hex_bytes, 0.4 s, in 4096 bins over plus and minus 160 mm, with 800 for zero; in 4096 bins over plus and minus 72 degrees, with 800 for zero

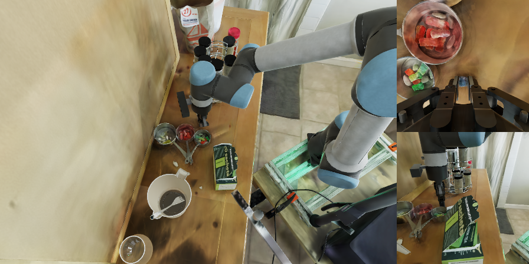R 10 870 493, 0 100 -1, -25 1 97, 13. Camera 891, 0 89 46, 100 0 0

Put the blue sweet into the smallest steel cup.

7FD7FE6DA800800807FEF
